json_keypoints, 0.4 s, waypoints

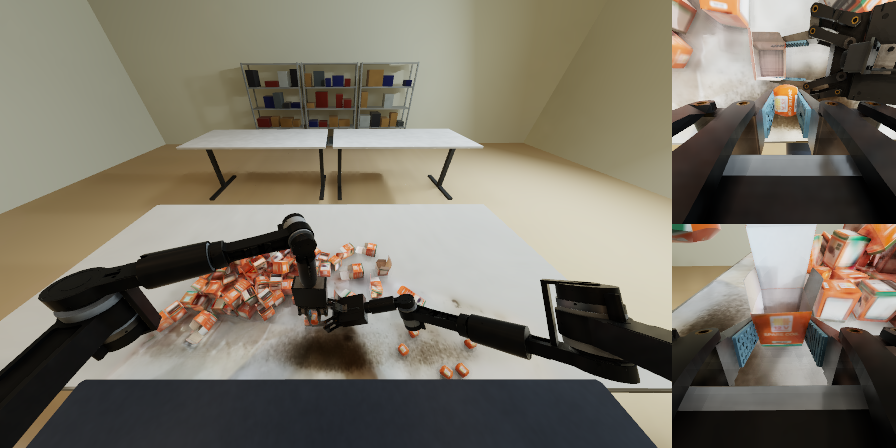R 450 87 34, 4 91 -41, 100 -4 0, 47. L 406 77 122, 0 0 -100, -3 -100 0, 23. Base. Camera 108 1 772, 78 0 -63, 0 -100 0
{"right": {"points": [445.3, -22.8, 82.6, 416.3, 88.0, 33.5, 483.4, 85.2, 33.6]}, "left": {"points": [406.3, 76.3, 242.1, 405.1, 54.9, 122.1, 406.4, 98.2, 122.1]}, "base": [0.0, 0.0, 0.000]}

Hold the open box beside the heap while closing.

{"right": {"points": [445.6, -23.3, 72.5, 417.6, 87.4, 23.3, 482.9, 84.7, 23.4]}, "left": {"points": [435.9, 76.8, 234.8, 434.6, 56.7, 114.7, 436.0, 97.2, 114.8]}}
